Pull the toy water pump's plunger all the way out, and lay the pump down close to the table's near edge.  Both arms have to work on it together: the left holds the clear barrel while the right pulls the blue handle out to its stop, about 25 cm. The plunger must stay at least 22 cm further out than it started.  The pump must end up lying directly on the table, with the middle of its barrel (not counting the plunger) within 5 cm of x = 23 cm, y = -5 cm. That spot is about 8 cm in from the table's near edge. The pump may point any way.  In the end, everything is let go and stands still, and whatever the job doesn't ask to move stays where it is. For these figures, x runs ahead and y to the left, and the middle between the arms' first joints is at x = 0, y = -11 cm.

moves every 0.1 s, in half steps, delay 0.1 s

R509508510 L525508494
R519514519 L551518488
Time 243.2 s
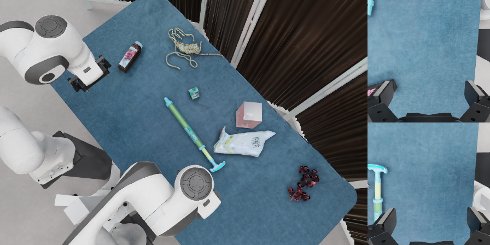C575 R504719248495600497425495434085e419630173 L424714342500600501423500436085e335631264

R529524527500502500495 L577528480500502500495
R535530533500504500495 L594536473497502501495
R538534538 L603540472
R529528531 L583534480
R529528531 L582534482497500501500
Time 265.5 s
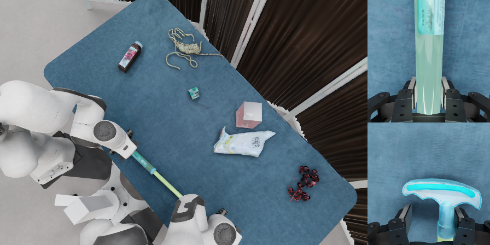C575 R532787213500600499435499424048e475629204 L435787296497600504433501426026e385626293

R494500500 L505508504502496505490
R496500501 L502510505502496505490
L506508502
L504508499
L503506499
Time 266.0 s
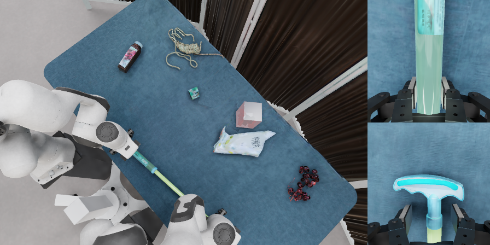C575 R531787213499600499434499425048e475629204 L436787297495600505434501425026e386627294

L501504498
hold
hold
hold
hold
L497498501500500500529
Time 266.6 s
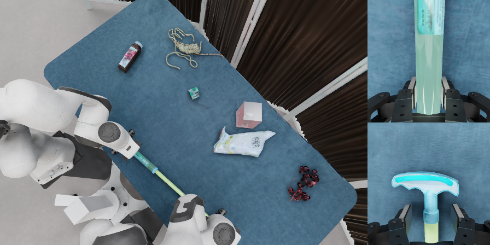C575 R531787214499600499434499425048e475629204 L436788297495600505434500425026e387627294

L497498501500500500529
L497498501500500500529
L497498501500500500521
L497498501500500500513
L497498501500500500505
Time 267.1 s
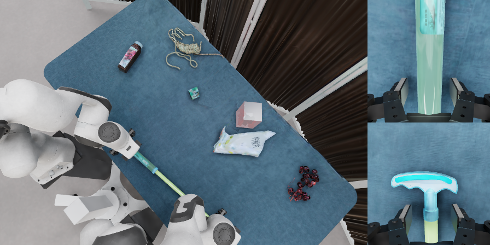C575 R531787214499600499434499425048e475629204 L436788297494600505434500425055e387627294

hold
hold
hold
hold
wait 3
R497478503 L500476500
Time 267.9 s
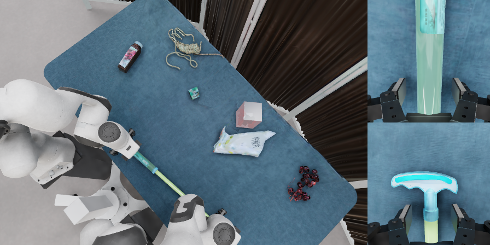C575 R531787214499600499434499425048e474629203 L436788297494600505435500424055e386627294

R494456506 L500454500
R493416508 L500416500
R492382512 L499384502
R490364509 L499364504504504495500
R491358507504502495500 L500358500504504493500
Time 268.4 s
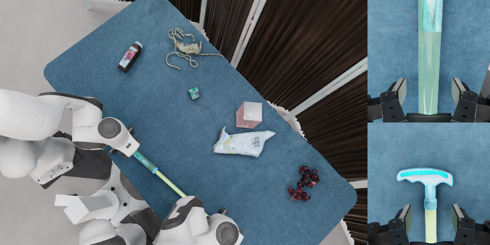C575 R531778214498600498435497424048e465626199 L436778297492600503436497424055e375624287

R490396505504502495500 L496396499504504493500
R489438502 L494438500502504494500
R490476499 L491474501
R492498497 L492496499
R497504497 L496504499
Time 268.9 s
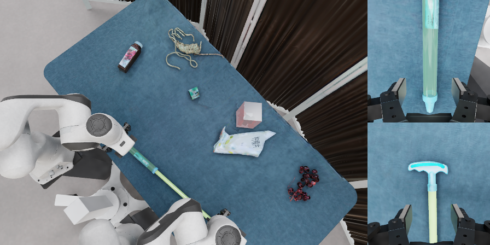C575 R530762215500600500434499425048e445623191 L436762297495600505434501425055e351624278

L501504498
L503502497
R504500499 L505502498
L504502499
L504502499
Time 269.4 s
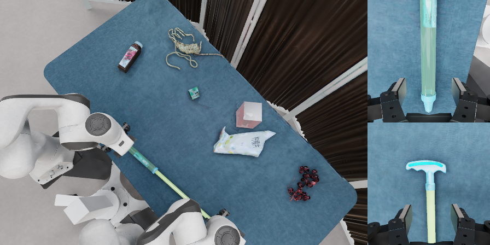C575 R529762215499600499434499425048e445623191 L436762297495600504434500425055e351624279

hold
L504502499
L504500499
L504500499
L506500500
L506500502
L504500501
hold
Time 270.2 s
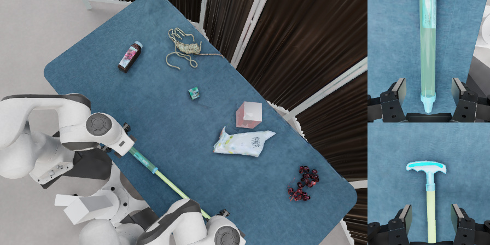C575 R529762215500600500434499425048e445623191 L436763297495600504434499425055e352624279

hold
hold
hold
hold
hold
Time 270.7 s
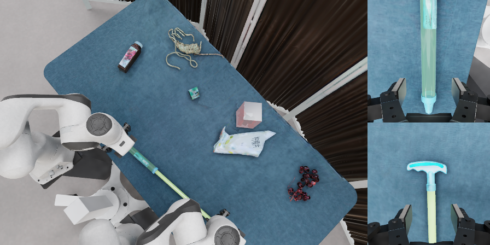C575 R530762215500600499434500425048e445623191 L436763297495600504434500425055e352624279

hold
hold
hold
hold
hold
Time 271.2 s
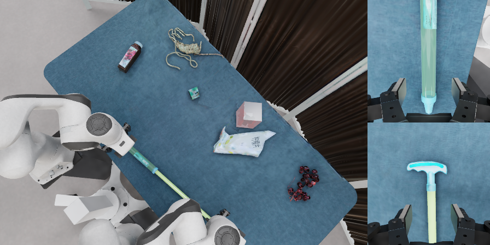C575 R530762215500600499434500425048e445623191 L436763297495600504434500425055e352624279

hold
hold
hold
hold
hold
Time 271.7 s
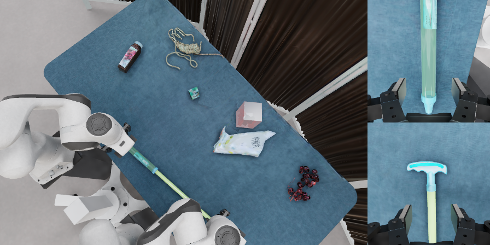C575 R530762215500600499434499425048e445623191 L436763297495600504434500425055e352624279

done
